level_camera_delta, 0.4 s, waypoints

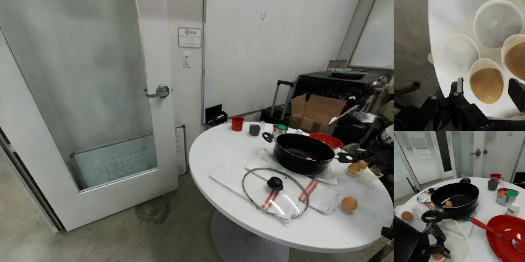R 777 471 577, 11 94 33, -93 -3 37, 55. Camera 516, 0 46 89, 100 -1 0

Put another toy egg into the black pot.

R499495501501500500501
